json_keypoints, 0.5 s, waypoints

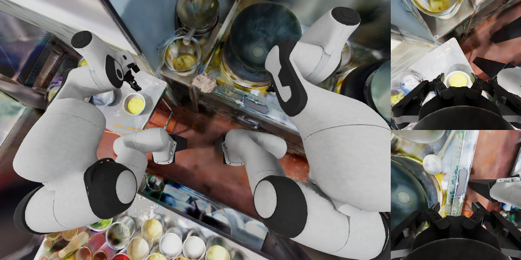R 315 -371 250, 1 3 -100, -96 28 0, 85. L 339 358 224, 9 4 -100, -83 -55 -10, 72. Camera -8 -32 864, 12 7 -99, 1 -100 -7
{"right": {"points": [314.1, -374.0, 370.4, 365.7, -385.6, 250.5, 264.9, -356.0, 250.3]}, "left": {"points": [328.6, 352.6, 343.3, 301.1, 332.3, 219.4, 377.2, 382.9, 228.2]}}

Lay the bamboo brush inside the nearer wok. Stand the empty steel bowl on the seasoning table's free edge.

{"right": {"points": [302.6, -465.0, 341.4, 348.6, -485.1, 220.5, 254.4, -438.8, 222.5]}, "left": {"points": [342.7, 420.6, 300.6, 331.6, 402.8, 175.1, 372.3, 475.5, 189.7]}}
